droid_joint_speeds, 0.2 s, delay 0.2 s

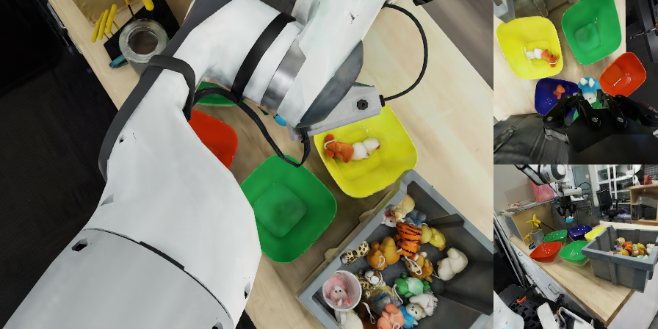R joints -8 20 13 -100 -2 115 -51, 620 41 228, -10 3 -99, -81 58 10, 38. Camera 394 -31 863, 15 11 -98, 58 -82 0

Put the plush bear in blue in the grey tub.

[-0.15, -0.12, -0.08, -0.14, 0.03, 0.05, -0.24, 1.00]
